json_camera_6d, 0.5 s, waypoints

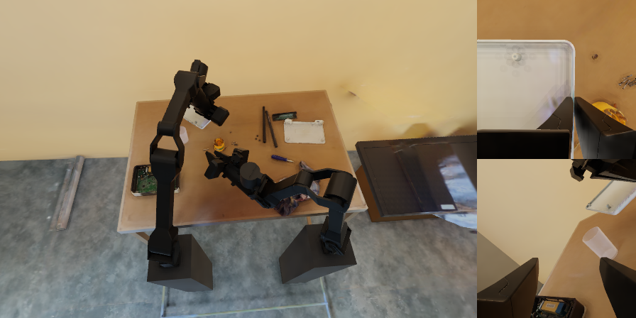R -88 -17 859, -71 -59 38, 52 -9 85, 43. L -105 -164 985, 24 29 92, 79 49 -36, 0. Camera 886, -1 -50 -87
{"right": {"position": [-0.088, -0.017, 0.859], "rotation": [0.467, -0.800, -0.376, 0.525, -0.091, 0.846], "gripper": 0.043}, "left": {"position": [-0.105, -0.164, 0.985], "rotation": [0.561, -0.820, 0.112, 0.791, 0.491, -0.365], "gripper": 0.000}}

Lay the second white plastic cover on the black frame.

{"right": {"position": [-0.098, -0.026, 0.861], "rotation": [0.471, -0.797, -0.378, 0.527, -0.089, 0.845], "gripper": 0.042}, "left": {"position": [-0.134, -0.181, 0.941], "rotation": [-0.067, -0.966, 0.251, 0.956, -0.134, -0.260], "gripper": 0.000}}
